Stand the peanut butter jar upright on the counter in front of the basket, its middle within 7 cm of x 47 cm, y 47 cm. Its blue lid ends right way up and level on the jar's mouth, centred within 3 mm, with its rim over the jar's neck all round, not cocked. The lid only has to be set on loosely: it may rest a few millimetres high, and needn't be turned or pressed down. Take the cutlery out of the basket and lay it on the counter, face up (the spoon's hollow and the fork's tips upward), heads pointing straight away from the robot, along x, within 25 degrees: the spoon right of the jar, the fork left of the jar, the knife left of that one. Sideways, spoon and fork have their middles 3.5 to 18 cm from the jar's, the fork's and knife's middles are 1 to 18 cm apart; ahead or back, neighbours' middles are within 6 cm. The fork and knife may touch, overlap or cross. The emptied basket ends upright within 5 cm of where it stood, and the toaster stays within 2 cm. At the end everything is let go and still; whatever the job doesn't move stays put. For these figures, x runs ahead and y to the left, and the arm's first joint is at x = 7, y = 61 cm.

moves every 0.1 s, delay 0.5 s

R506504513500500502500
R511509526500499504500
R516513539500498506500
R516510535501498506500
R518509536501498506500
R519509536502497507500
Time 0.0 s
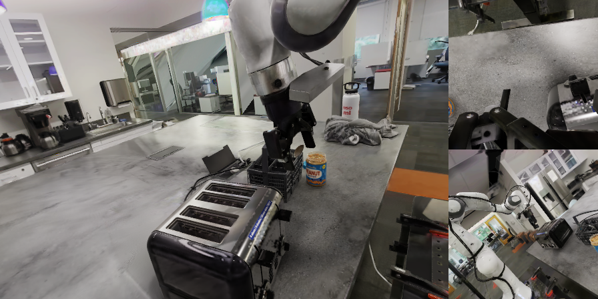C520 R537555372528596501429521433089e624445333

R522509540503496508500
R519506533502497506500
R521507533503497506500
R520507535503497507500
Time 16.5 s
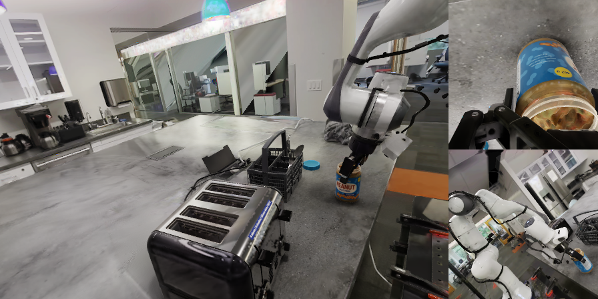C520 R591603428483597519424499435086e618451358

R486427484508505502483e541483409
R474431487512508500487e519489412
R464439491516510498490
R459453495516510498486
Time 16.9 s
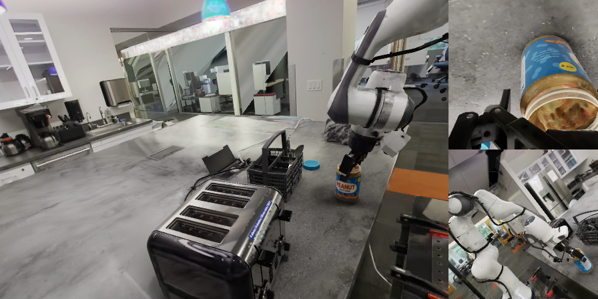C520 R591601430485597520424501434088e620449355

R460463499516509498486
R464470504516508499490
R478479506512507500500
R476483510512505503487
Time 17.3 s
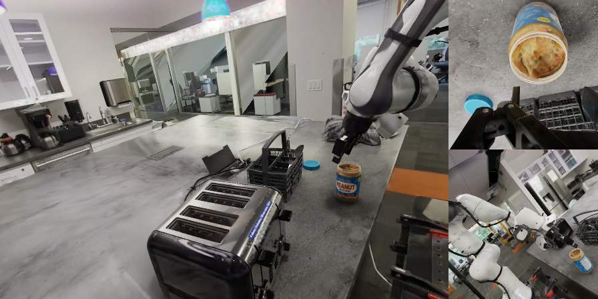C520 R583582430484594531422507437070e627445337

R473485513512504505487
R469487513512503506487
R472489511510503505500
R475491511509502506490
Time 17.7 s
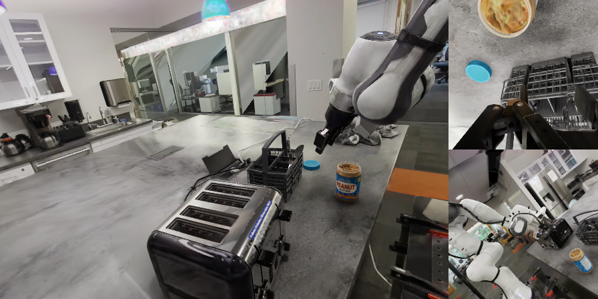C520 R569571429487588546419517444056e619446323

R479493510508502506490
R482495510507501506493
R484496509505501505500
R485496509505501505500
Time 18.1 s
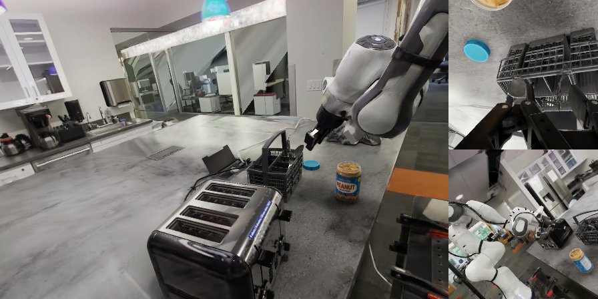C520 R562569431483581556417519448043e611449320

R484496509504501505500
R484496508504501505500
R485496508504501505500
R487495508504502504500
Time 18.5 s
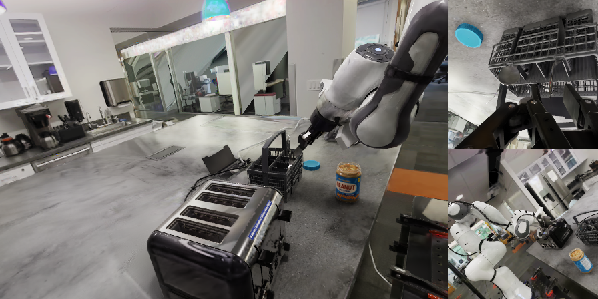C520 R556568432479576562416519448032e604451321

R490495507503502503500
R492494507502503502500
R493493507502503502500
R493493506502503502500
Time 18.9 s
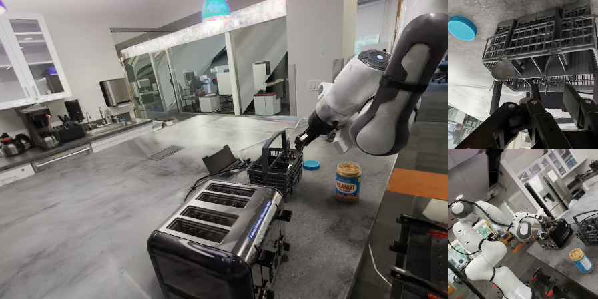C520 R553569433475573564417517448032e600452323

R494493506502502502500
R495494505
R497496504
R499498502
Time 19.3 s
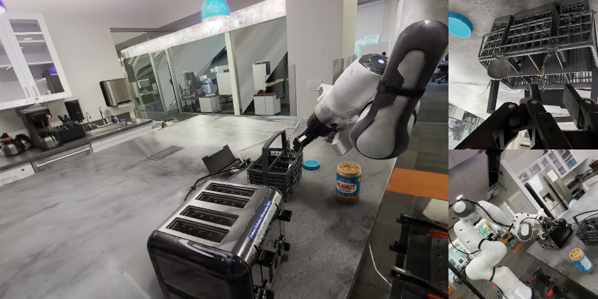C520 R552569433473571565416516448032e598453324

hold
hold
hold
hold
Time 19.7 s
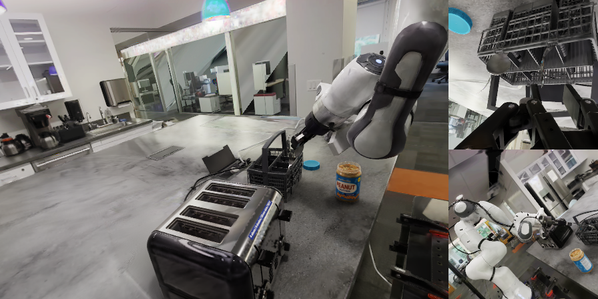C520 R551568434473570566415516449032e597453324

hold
R497511508
R494522517
R492527524
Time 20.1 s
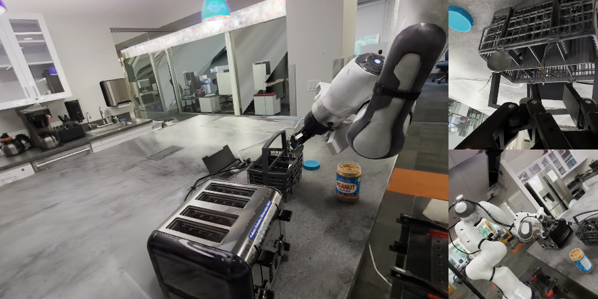C520 R550568435473569567415516450032e596454324

R492528528
R491522525
R490517520
R490509513
R491503508
R492499504
